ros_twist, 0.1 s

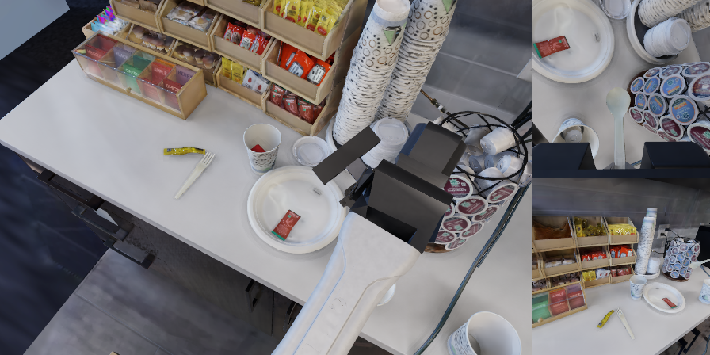R 449 -60 251, 49 9 -87, 80 -44 41, 9. Camera 150 -8 769, 46 28 -85, 51 -86 0

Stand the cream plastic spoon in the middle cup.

twist: {linear: {x: -0.025, y: -0.127, z: 0.045}, angular: {x: -0.43, y: 0.05, z: 0.09}}
gripper: {position: 0.003}
